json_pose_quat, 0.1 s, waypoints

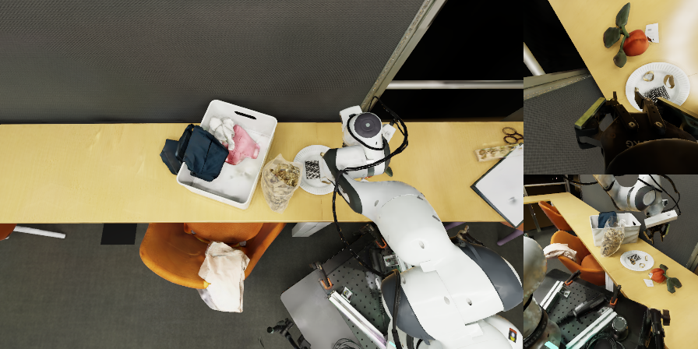R 669 -194 187, 17 -27 -95, -45 83 -32, 46. Camera 455 310 1182, 26 -15 -95, -51 -86 -1
{"arm": {"position": [0.669, -0.194, 0.187], "rotation": [0.047, -0.245, 0.956, -0.155], "gripper": 0.046}}

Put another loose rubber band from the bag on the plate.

{"arm": {"position": [0.633, -0.214, 0.257], "rotation": [0.035, -0.256, 0.957, -0.134]}}
